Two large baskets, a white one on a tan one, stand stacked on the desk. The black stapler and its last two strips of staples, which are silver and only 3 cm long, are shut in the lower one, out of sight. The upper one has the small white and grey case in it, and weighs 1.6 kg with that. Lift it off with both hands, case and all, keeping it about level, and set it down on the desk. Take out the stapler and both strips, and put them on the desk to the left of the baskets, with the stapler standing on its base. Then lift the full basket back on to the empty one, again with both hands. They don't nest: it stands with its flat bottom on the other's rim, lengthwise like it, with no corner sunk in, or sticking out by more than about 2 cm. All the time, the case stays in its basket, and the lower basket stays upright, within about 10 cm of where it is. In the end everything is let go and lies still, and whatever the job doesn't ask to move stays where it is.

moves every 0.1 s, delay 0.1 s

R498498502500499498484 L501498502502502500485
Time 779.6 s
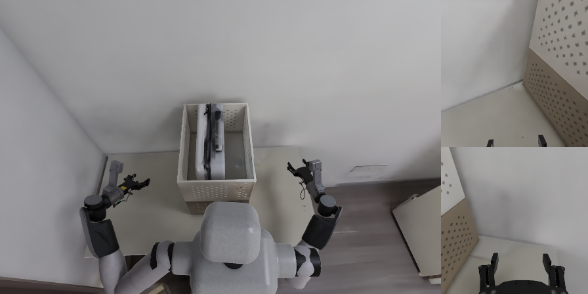C557 R584752395476529593597502524070e570777273 L398751373535558573592495460070e398753258

R496496504500497497484 L503496504504504501485
R492490509501494493489 L506493508507508501490
R490487512501492490500 L509490511510512502500e490487497
R484481517502489485500 L511487515514515503500e486484498
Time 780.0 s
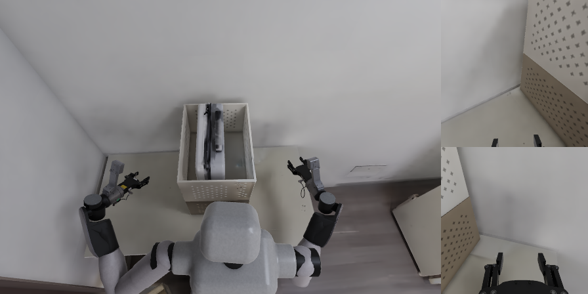C557 R581749398472531591595494531055e577775276 L401747376543550575586502450056e396753259

R481478520503486482500 L512489515516518505500
R478473522503484480500 L515487517518519505500
R478472522503484478500 L517484519520519505500
R477469522504484477500 L518484520521520505500e483484518
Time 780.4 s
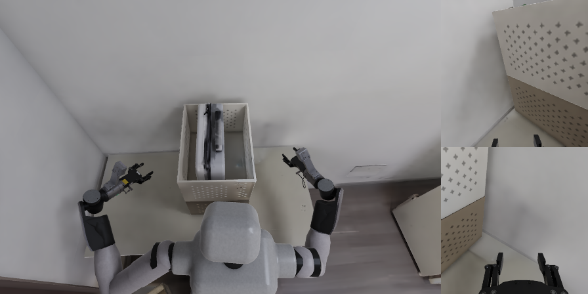C557 R572740405462536585581468550055e592767287 L407742383559535573569525432056e391748263

R476469520504485477500 L518484520521519506500e479477520
R477469518504485477500 L518488520520518508500
R477469517505485477500 L520485521521518507500
R479469516506485478500e527452531 L521481523522517508500
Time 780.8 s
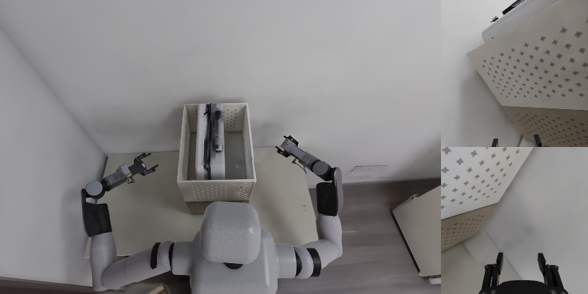C557 R563731411457544579558446561055e604755299 L414736390574522564548550428056e386742272

R478469513506485478500e523450529 L522478525522517509500e482466540
R482469511506486477500 L523473526522517511500e483460544
R480469509507486477500 L521473527521515514500
R480468508508485478500 L522464526520514516500
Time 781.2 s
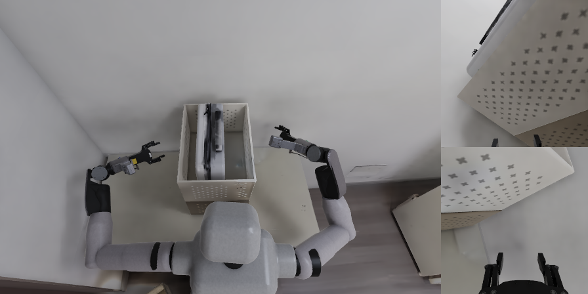C557 R553721416456552573523428566055e611737311 L424728399586516549521576439056e381732289

R479469506507485479500e502458524 L523454525521514517500e513488559
R479470504507485479500e502456521 L520448519520513519500e505466547
R483471502507486478500 L518452513518511522500
R484472500507486478500 L515459505516509524500
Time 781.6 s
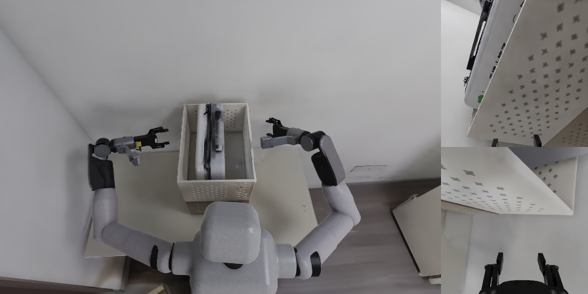C557 R544710417458560568480421558055e610720322 L434711407588531536484591462056e383722309

R480473498506485479500 L515465500515508526500
R481474497505486478500e499443507 L513472494514507527500
R484474495505486477500e498436503 L512474490513507527500
R488474494505487476500 L512478486513507528500e501452494
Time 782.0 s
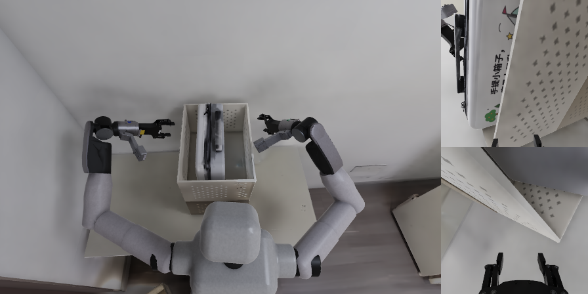C557 R537704415462567563449428547055e608705327 L439702406578552535452586480056e383704313

R487476493504488476500 L511481484513506528500
R484480491502488476500 L513483482512506528500
R485482490502489475500 L513487482512506528500
R486484489501490474500 L513490481512505529500
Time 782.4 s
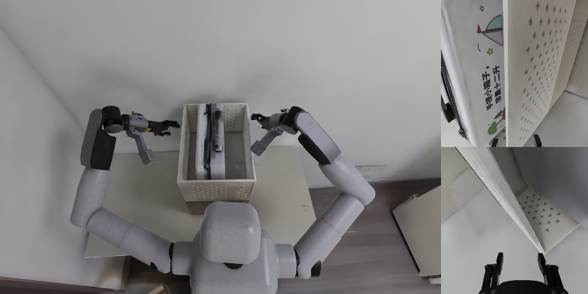C557 R531697412475576560421448532055e603682326 L443696401556573539421562497056e384688311

R486487488500490474500 L513491480512505529500
R488489489500491475500 L513493481511504528500
R489492489500492477500 L512495482510504527500
R491495491500494481500 L511497485508503522500
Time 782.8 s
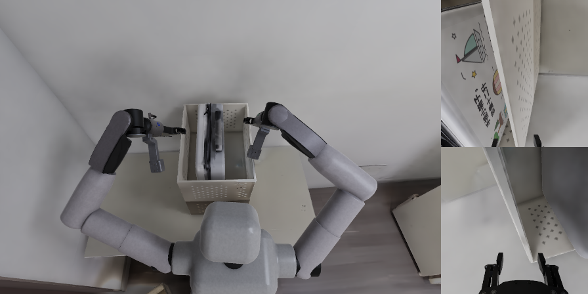C557 R525694406496583556403483518055e589660321 L448694393523584550403521510056e387673306

R493497493499496484500e468471487 L509498488507502518500
R495498495499497489500e475478488 L505499492505501513500
R497497497501498493500 L503499494503501509500e508483491
R499498499501499497500 L501499497501500504500e505489493
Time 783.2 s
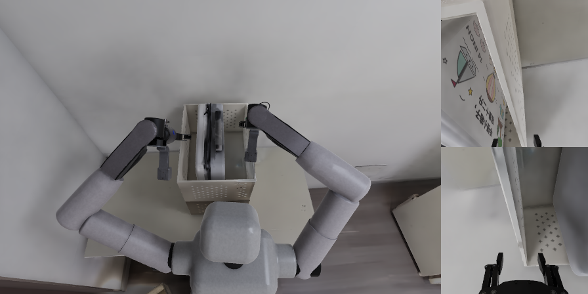C557 R523694404507583555401499513055e579651317 L451694389508583555401501513056e391665303

Re495496497
Re496496497
hold
hold
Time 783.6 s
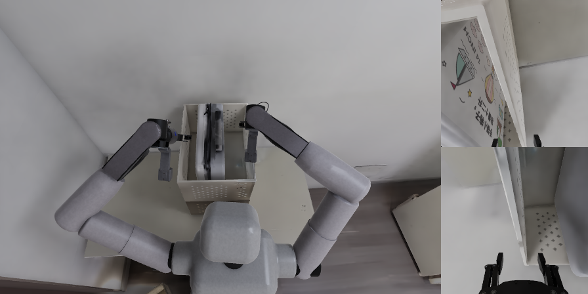C557 R523694404507583556401500513055e578649316 L451693389507583555401500513056e392663302

hold
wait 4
R500504499500500500485 L500504499500500500484
R500508498500500500485 L500508498500500500484
R501516497500501500490e498494492 L499517497500500500490
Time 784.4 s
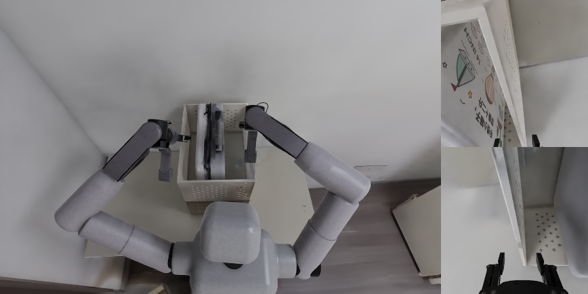C557 R522695403507583556401500512042e578649315 L451695389507583555401500513042e391664302

R502523497e498492490 L499524497
R504523497 L500526497
R503521498 L500523498
R502516499 L500518499
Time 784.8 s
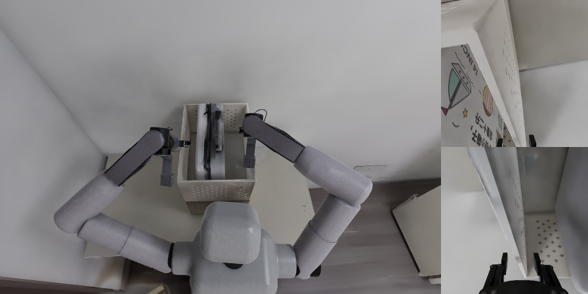C557 R522703402507583556401500513040e578647313 L451702388507583556401500513041e389668301

R502513500e497497497 L500513499
R501507500e496496496 L500507500
R502502500 L500503500
Le501497497
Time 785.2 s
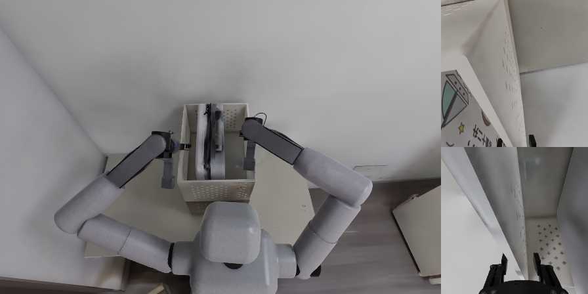C557 R523707402507583556401500513040e578647313 L451706388507583555401500513041e388669301

hold
hold
R500500500500500500460 L500500501501500501460
R500500500500500500460 L500500500500500500460
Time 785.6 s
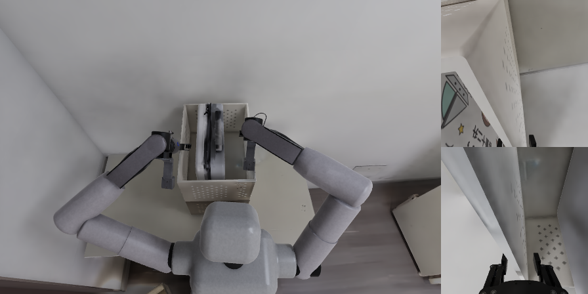C557 R523707402508583556401500513027e578647313 L451707388507583555401499513028e388669301

R500500500500500500472 L500500500500501500472
R501500500500500499484 L500500500500501500485
R501500500500500499484 L500500500500500500485
R501500500500500500484 L501500499500500500485
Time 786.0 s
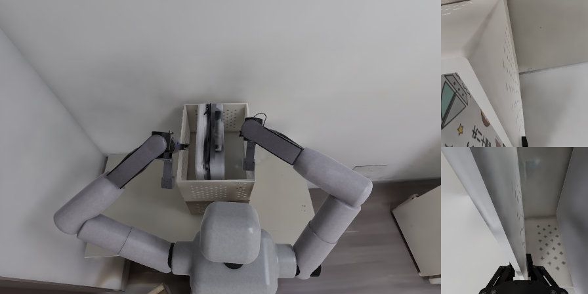C557 R523707402507583556401500513016e578647313 L451707388507583555401499513016e388669301

L501500499
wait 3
R501496501 L500496500
R501491501 L500492500
R504482501 L503482500
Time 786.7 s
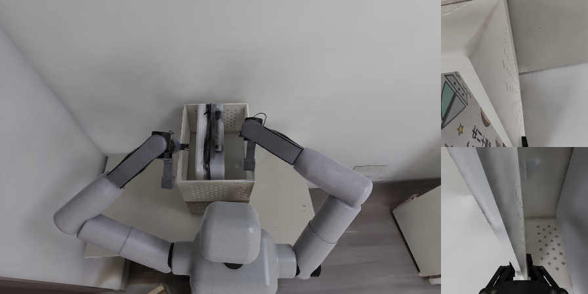C557 R523707402507584555401500512016e578647312 L451707387507584554401499513016e389667301

R506474502 L506474501
R519475503 L519475504
R531481502502502500490e516499487 L530481505502501500490
R545489501502503500490e527504485 L544489504502503500490
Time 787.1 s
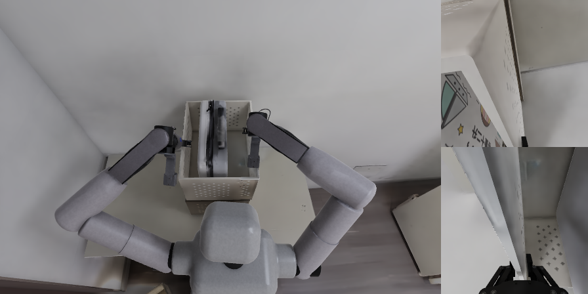C557 R528701401507584554401501512016e580647311 L456701388506584554401499513016e393663302

R552493501502503501490 L550493504502503499490
R557495500501503501490 L556494504
R559495500501503501490 L558494504501502500490
R560494501502504501490 L559494505501503500490
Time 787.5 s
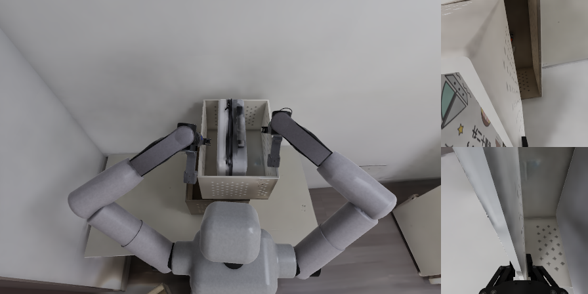C557 R548700401509584554401501514016e592650305 L475700389508584554401500515016e405654309

R560494501502504501490e537524488 L559494505502503500490
R560494501502503501490e535527490 L559495505
R560496501501503501490 L559495504501502500490
R560496500501504501490 L559495505501503500490
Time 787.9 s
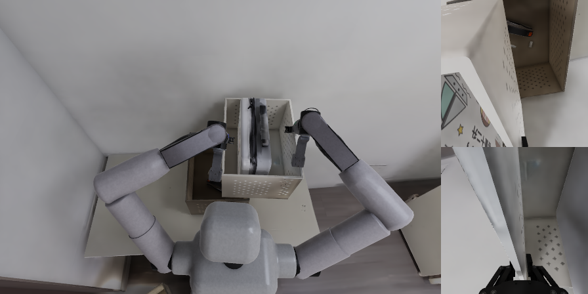C557 R571700401511584554401501517016e606659300 L499700391509584554402499518016e422648317

R560495500502504501490 L559494505501503499490
R560495500502504501490 L560495505
R560497500502504501490 L560496504501502499490
R553506501502503501490e518525493 L552506504
